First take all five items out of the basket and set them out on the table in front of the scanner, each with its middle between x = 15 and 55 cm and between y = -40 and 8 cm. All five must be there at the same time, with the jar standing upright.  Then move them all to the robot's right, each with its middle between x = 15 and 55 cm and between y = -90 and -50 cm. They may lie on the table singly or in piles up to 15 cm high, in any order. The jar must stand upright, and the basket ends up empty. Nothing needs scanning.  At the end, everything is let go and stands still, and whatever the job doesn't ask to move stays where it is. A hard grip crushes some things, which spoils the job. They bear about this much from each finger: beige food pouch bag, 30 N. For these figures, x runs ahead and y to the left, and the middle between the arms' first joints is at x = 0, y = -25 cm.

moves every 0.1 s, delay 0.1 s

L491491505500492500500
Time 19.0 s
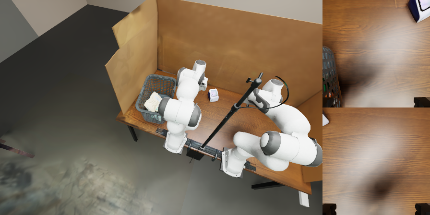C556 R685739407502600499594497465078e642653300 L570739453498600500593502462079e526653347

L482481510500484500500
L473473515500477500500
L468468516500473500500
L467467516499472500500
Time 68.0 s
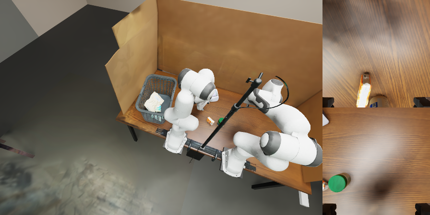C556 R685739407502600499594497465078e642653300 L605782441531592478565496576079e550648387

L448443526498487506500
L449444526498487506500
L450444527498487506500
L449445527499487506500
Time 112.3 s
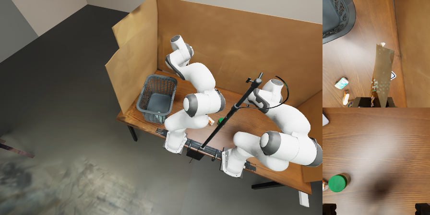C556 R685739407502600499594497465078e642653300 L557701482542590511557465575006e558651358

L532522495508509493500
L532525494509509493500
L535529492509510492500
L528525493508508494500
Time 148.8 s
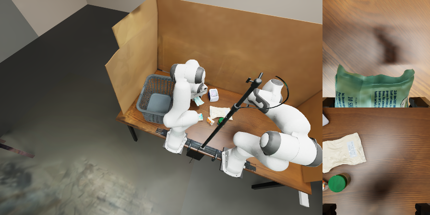C556 R685739407502600499594497465078e642653300 L593798472508598484591500541069e544660421

L508534506499502501500
L505531505
L502526506
L500521506
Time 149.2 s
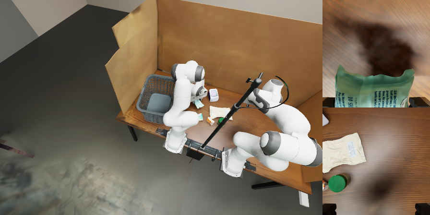C556 R685739407502600499594497465078e642653300 L596810472507598482592500540069e546667431

L499517506
L500512506
L500508506
L500506505
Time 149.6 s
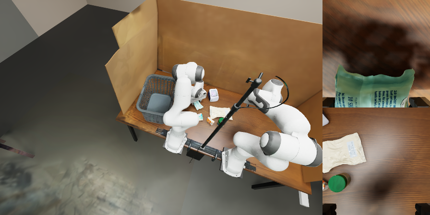C556 R685739407502600499594497465078e642653300 L596817472507598482592501540069e548672435

L499504505
L499504505
L499504505
L499502506
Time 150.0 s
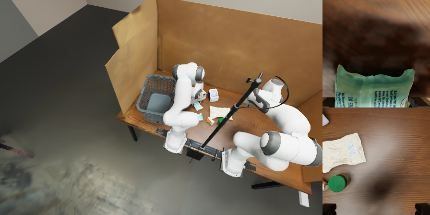C556 R685739407502600499594497465078e642653300 L596821472507598482592501540069e549675437

L499499506502501501514
L499496506502501501510
L499495505501501501508
L498495504
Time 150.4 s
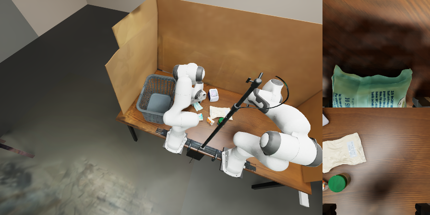C556 R685739407502600499594497465078e642653300 L596822472507598482592501540077e550676438

L498495505
L498495504
L498495503
L498496501
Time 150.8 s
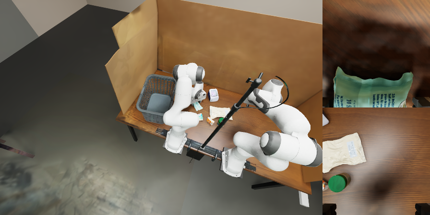C556 R685739407502600499594497465078e642653300 L596822473507598483592500540077e550676438

L498496499
L498496499
L498496499
L498496499
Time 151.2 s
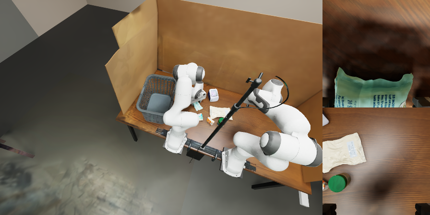C556 R685739407502600499594497465078e642653300 L596821473507598483592501539077e550676438

L499497499
L499498499
hold
L500500498
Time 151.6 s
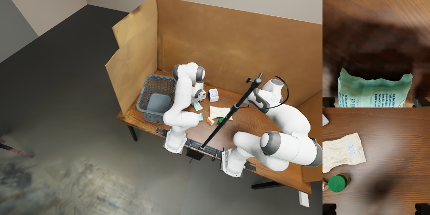C556 R685739407502600499594497465078e642653300 L596821474506598483592501539077e550675438

L500500498
L500500498
L500500498
L500500498
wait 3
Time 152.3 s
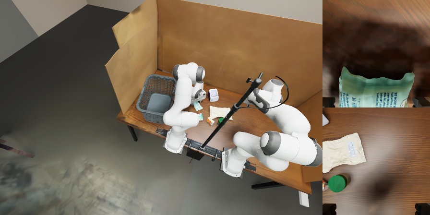C556 R685739407502600499594497465078e642653300 L596821473506598482592502539077e550674437

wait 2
R491511501499493500500 L500485503
R482522503497486500500 L499470505
R480523503497485500500 L498469505
R477529506497482499500 L494461505
R475533507497479499500 L490457503
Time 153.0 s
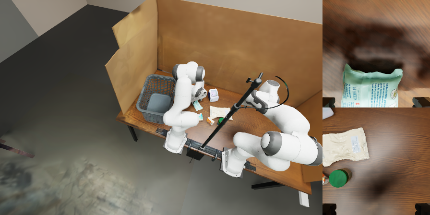C556 R680743407502600496597497474078e643653301 L596815475506598483592501540077e548671434

R480529507497482499500 L491464501
R481529506497482499500 L486461499
R482528507497482499500 L483460497
R481528507497481499500 L480456496
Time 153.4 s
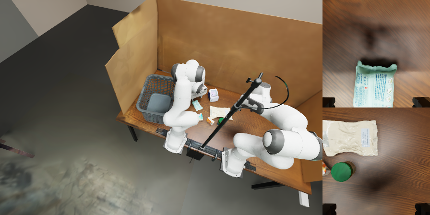C556 R674751407503600493600496491078e646651304 L594803476506598483591502541077e546664426

R486522506498486499500 L484467496
R486523506498486499500 L483465496
R485524506497484499500 L482463494
R482527506497482499500 L480458494
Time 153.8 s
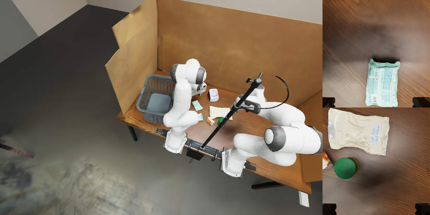C556 R669757408504600491600496505078e648650309 L590793475506598483591502541077e544657416

R486522506498486499500 L484467495
R485524506498485499500 L483465495
R484525506497484499500 L483463494
R481528506497482499500 L481458494
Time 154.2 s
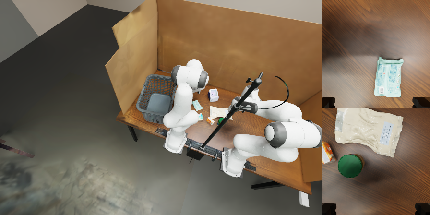C556 R664763409506599489598496519078e650648314 L585782474505598483591502541077e545652405

R485523505498486499500 L485467496501502498500
R484524506498485499500 L485465496501502498500
R483525506497484499500 L484463495501503498500
R480528506497482499500 L482458495500503498500
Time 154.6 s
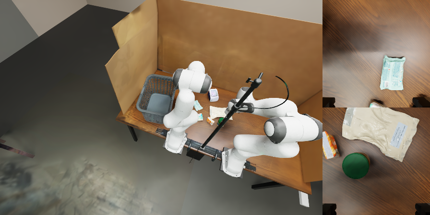C556 R659769410508599488594497533078e651647321 L580772473505598483591502541077e546649393

R484523506497486500500 L485467497500502498500
R483524506497485500500 L484464497
R483525508497484500500 L484463497500502498500
R480528509497482500500 L481458497500502497500
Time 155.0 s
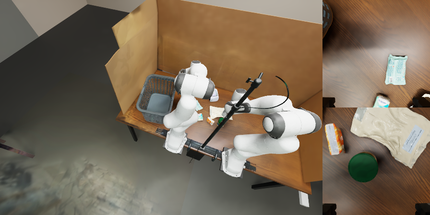C556 R654775410510599486589497545078e651647328 L575762472504598483591503541077e548647383

R484522509498486500500 L486467499501502497500
R482524510497485500500 L484465501501503496500
R481525511497484500500 L481464502500503496500
R478528512496482500500 L476461503500503496500
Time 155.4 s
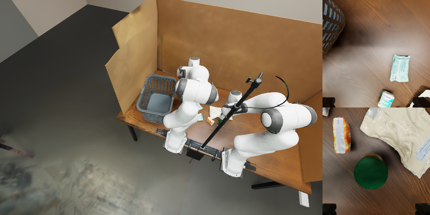C556 R649781410513598485582498557078e651647335 L569752471503599483591504541077e549647374

R482523511497486501500 L483469505500502496500
R488517510498491501500 L479471507500502496500
R494510509499494501500 L474472508500503497500
R497506508500496501500 L467471510500503497500
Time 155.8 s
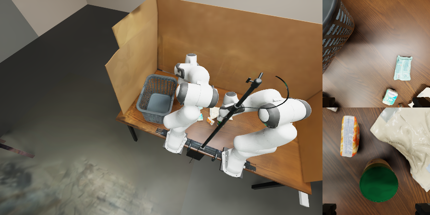C556 R645786411514598484575500566078e651648343 L562744471504599484591503542077e550648368

R498504507500497500500 L474477509500503497500
R498503507 L470479511500504498500
R498503505 L466481512499504498500
R498503504 L462482514499504499500
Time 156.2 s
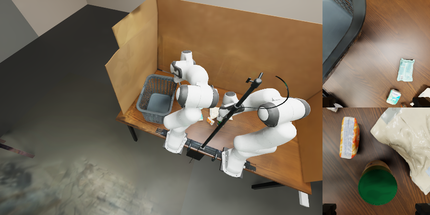C556 R645787412515598485573500568078e651648345 L553738472506599484591502542077e550648366

R499503502 L469484513499504498500
L473487513499504498500
L477489513499504498500
L479490513499504498500
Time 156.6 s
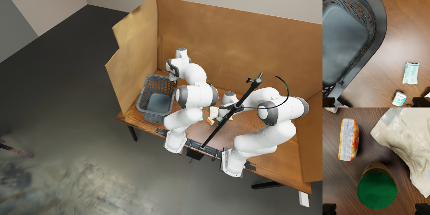C556 R644788413515598484573500568078e651648346 L543734474505599484591502542077e549648367

L481492513499504498500
L483493512499504498500
L485495512498504498500
L487495512498504498500
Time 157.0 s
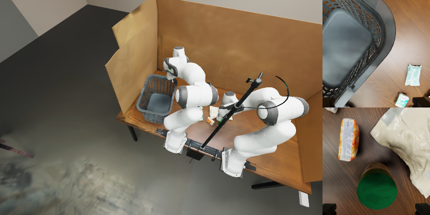C556 R644788413515598484573500569078e651648347 L538732475505599485591502542077e549648368

L488496512498504498500
L488496512498504498500
L488496511498504498500
L490496511499504498500
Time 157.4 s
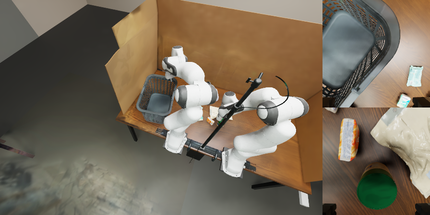C556 R644788413515598484573500569078e651648347 L536731476505599484591502542077e549648369

L493497510499504498500
L495498509499504498500
L496498509499503498500
L496498509499503498500
